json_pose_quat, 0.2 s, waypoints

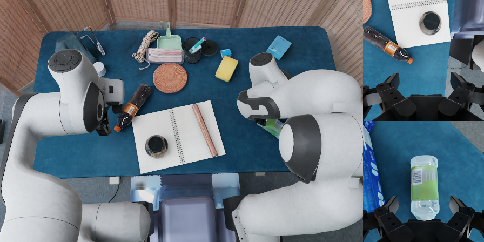R 370 -344 89, -27 -32 -91, -75 67 -1, 84. L 318 253 309, -4 -2 -100, -100 -2 4, 85. Camera 19 35 1126, 32 -2 -95, -6 -100 0
{"right": {"position": [0.370, -0.344, 0.089], "rotation": [0.192, 0.398, -0.892, 0.094], "gripper": 0.084}, "left": {"position": [0.318, 0.253, 0.309], "rotation": [0.021, 0.716, -0.698, -0.008], "gripper": 0.085}}

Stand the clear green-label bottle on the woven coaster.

{"right": {"position": [0.365, -0.348, 0.082], "rotation": [0.199, 0.405, -0.888, 0.090]}}
